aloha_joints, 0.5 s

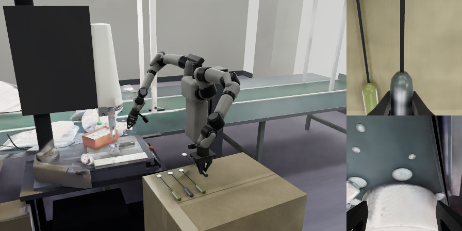R joints -91 61 -116 -106 -46 -3 -35, 415 -268 67, 38 -13 -92, 34 94 1, 60. L joints -69 95 -84 -71 1 -31 -59, 274 589 144, -1 0 -100, -100 -7 1, 17. Torso joints 547. Base. Camera 845 1688 867, -34 -88 -34, -93 36 0
[-1.208, 1.653, -1.458, -1.238, 0.011, -0.546, -1.025, 0.19, -1.595, 1.057, -2.027, -1.854, -0.810, -0.049, -0.603, 0.66, 0.547, 0.000, 0.000, 0.000]

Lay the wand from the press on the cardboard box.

[-1.120, 1.621, -1.426, -1.103, 0.008, -0.642, -0.965, 0.00, -1.495, 1.031, -2.001, -1.813, -0.898, -0.021, -0.571, 0.66, 0.547, 0.000, 0.000, 0.000]
